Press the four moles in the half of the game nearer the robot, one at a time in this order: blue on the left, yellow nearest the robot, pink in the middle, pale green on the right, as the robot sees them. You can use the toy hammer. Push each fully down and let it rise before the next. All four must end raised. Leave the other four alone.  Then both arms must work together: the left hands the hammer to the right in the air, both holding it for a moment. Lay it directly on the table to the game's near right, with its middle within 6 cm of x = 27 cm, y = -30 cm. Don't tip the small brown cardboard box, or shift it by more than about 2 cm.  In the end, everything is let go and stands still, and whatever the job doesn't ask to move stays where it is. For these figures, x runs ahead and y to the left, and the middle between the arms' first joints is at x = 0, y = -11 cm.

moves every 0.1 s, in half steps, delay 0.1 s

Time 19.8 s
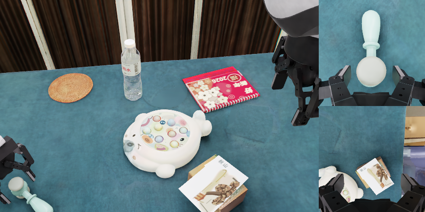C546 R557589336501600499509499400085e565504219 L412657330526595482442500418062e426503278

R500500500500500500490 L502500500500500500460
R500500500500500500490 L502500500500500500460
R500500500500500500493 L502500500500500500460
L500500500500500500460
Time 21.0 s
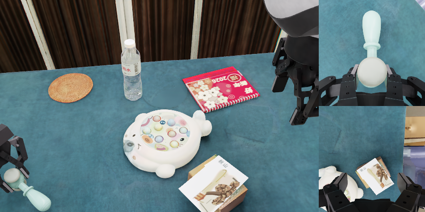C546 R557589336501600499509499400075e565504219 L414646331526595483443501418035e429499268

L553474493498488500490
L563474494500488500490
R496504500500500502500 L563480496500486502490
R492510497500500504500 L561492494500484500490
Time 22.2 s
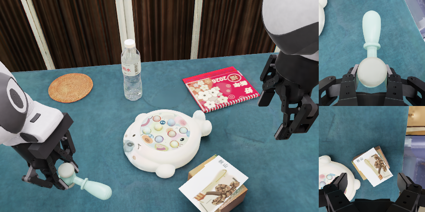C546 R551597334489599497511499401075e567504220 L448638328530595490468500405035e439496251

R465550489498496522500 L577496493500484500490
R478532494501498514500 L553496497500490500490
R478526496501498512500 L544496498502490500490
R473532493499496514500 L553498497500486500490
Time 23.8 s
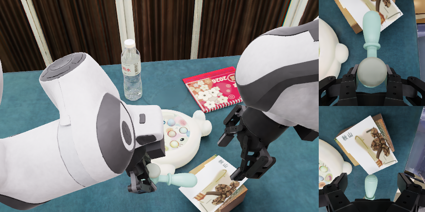C546 R535623329464593494515500401075e573498236 L495635325531595502505500400035e446496248

R486534499 L571496497500486500490
R484538498 L553500497500490500490
R484536500 L526500501500492500490
R488528499e483494534 L518500502
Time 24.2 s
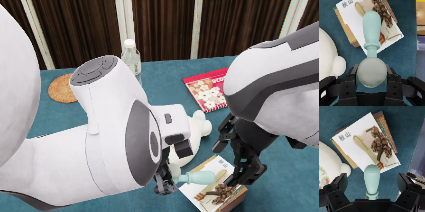C546 R532630328463593494516500401075e571497242 L506635324531595505514500401035e448496250

R492524501e481494530 L510500499
R492518501
R490520501
R492518501
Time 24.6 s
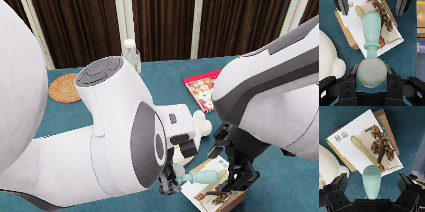C546 R530635328463593494515500401075e569496248 L507635324531595505515500401035e449496250

R494512501
R496512502
R494514501
R494514501
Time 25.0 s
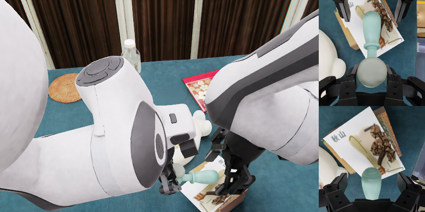C546 R529637328463593494515500401075e567496252 L507635324531595505515500401035e449496250

R494510501
R498504502
hold
hold
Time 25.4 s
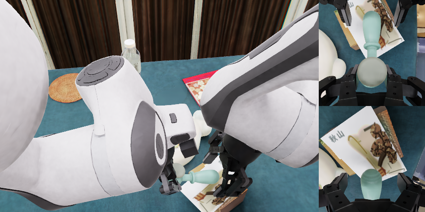C546 R528639328463593494515500401075e566496255 L507635324531595505515500401035e449496251

hold
hold
R500500500500500500460
R498500500500500500460
R498500500500500500460
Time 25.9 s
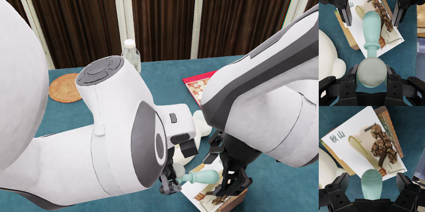C546 R528639328463593494516500401068e566496255 L507635324531595505515500401035e449496251

R500500500500500500460
R500500500500500500460
R500500500500500500460
R500500500500500500463
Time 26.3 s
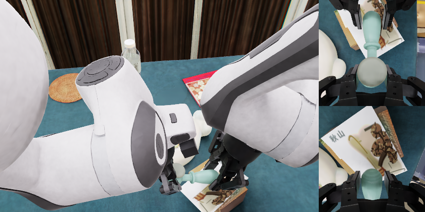C546 R528639328463593494516500401033e566496255 L507635324531595505515500401035e449496251

R500500500500500500471
R500500500500500500472
R500500500500500500472
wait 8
L500500502500500500540
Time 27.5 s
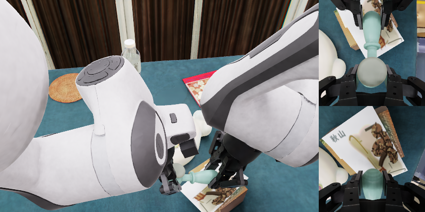C546 R528639328463593494515500401029e566496255 L507635324531595505515500401035e449496251

L500498502500500500540
L500498502500500500540
L500498496500500500540
R512498499500494500490 L493488493500500500533
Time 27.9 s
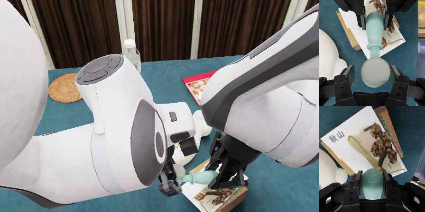C546 R528639328463593494515500401029e566496255 L507634325531595505516500401057e448496250

R524498496500490500490 L488476495500500500524
R549498491500484500490 L475454494500502500515
R563498488500476502490 L465442493498502502505
R560498486498480500490 L465448493
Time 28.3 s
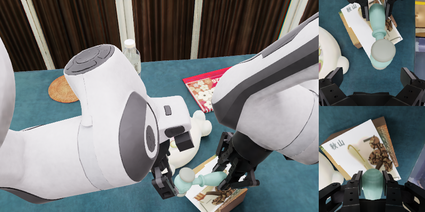C546 R535639326464593491525500403029e567496254 L504628324531595506515501401085e446496242

R559498490498480500490 L458456494
R561498488500476500490 L450462497
R570498487500476500490 L440458496
R565502488500478500490 L438462496
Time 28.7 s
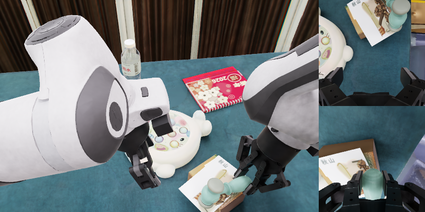C546 R548640324466593485541500409029e569496253 L495618324531595505516500401085e442498228

R553506489500478500490 L436472496
R553512491500480500490 L432476499
R539530496498488500490 L434472498
R520544502498492500490 L434472498
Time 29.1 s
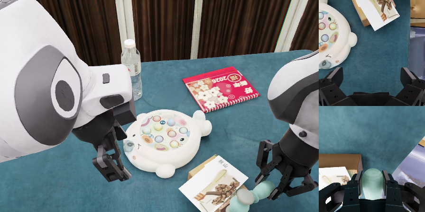C546 R559642322468593480554500416029e570496255 L481612324531595505516500401085e440501217

R506546505 L444478497
R501544508 L464486499e514510479
R497536508 L482492498e513508485
R497536506 L486494499
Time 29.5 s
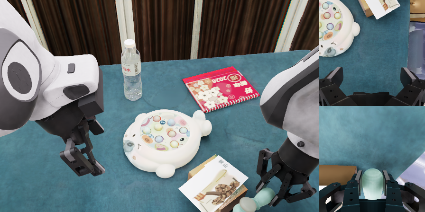C546 R561651322469593479556500417029e567497268 L471608324530595505516500401085e441504212

R497526506 L490494497
R497518506 L494496497
R497516506
R498518502
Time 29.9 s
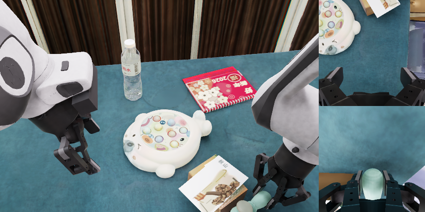C546 R560656323469593479556500417029e564499277 L470607325531595505515500401085e442504211

R498516504
R500512504
R500512502
R500510500
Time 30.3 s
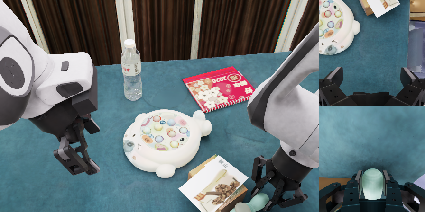C546 R560659323469593479556500417029e562500281 L470607324530595505515500401085e442504211

R500508502
R500504504 Le513504495
R500504502 Le513504495
hold
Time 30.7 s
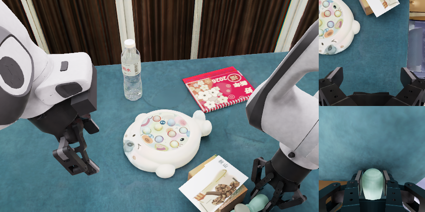C546 R560660323469593479556500417029e561501283 L469607324530595504515500401085e443504210

hold
hold
hold
hold
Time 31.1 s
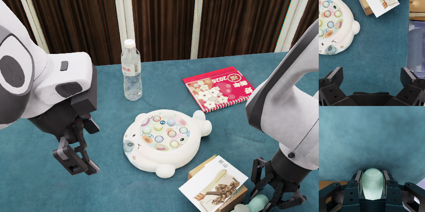C546 R560660323469593479556500417029e561501283 L470607324531595504515500401085e443505210

R500502500500500500519
R500502500500500500519
R500500500500500500519
R500498502500500500512
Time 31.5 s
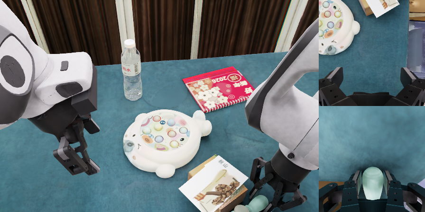C546 R560661323469593479556500417039e561501284 L470607324531595504515500401085e444505210

R504488502
R508476505
R517448510
R525428512
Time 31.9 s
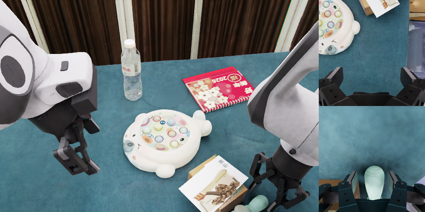C546 R561657325469593479556500417047e563500279 L470607324531595505515500401085e444505210

R527408517
R526404521
R518412526
R511422529
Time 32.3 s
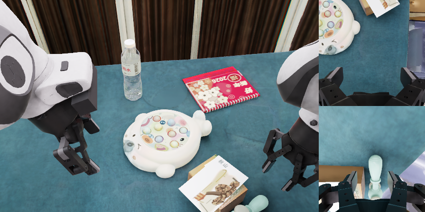C546 R566639329468593480556501417047e570496261 L470607324530595505515500401085e444505210

R504450520
R503468512
R502490500
R500496498
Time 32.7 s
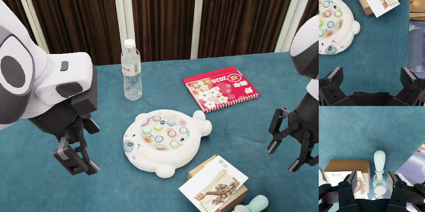C546 R567629334469593479556500417047e571496255 L470607324530595505515500401085e444505210

hold
hold
hold
hold
hold
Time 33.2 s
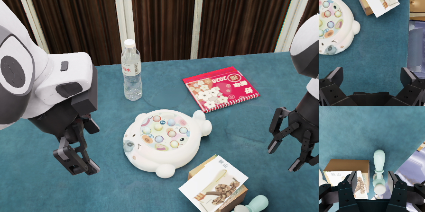C546 R567629333469593479556500417047e571496254 L470607324531595505515500401085e444505210

hold
hold
hold
hold
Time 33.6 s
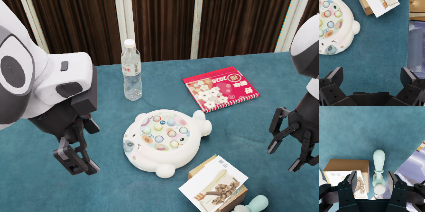C546 R567629333469593479556500417047e571496254 L470607324531595505515500401085e444505210

hold
hold
hold
hold
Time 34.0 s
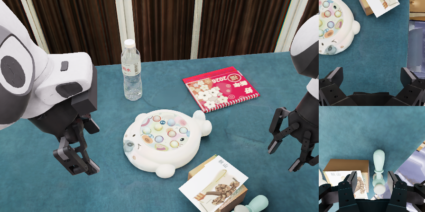C546 R567629333469593479556500417047e571496254 L470607324531595505515500401085e444505210

hold
hold
hold
hold
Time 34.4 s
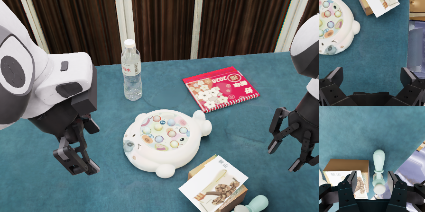C546 R567629333469593479556500417047e571496254 L470607324531595505515500401085e444505210

done
